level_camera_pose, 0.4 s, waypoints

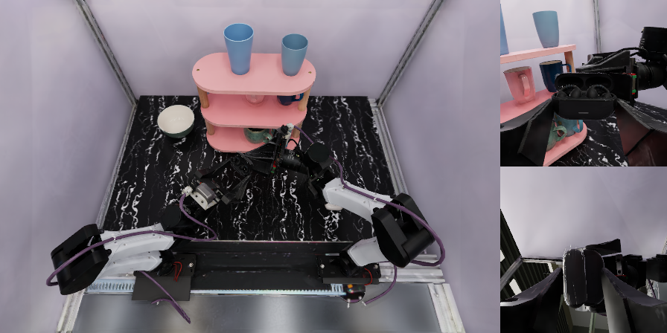R -8 653 403, -96 -15 24, -17 98 -6, 43. L -39 657 371, 63 -51 59, 73 11 -68, 68. Camera 973, -1 87 50, 100 1 0
R498663351404485524483598494043 L490664343563449559573511432068

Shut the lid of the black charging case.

R498661350404483524482598496044 L490664343563449559573511432028
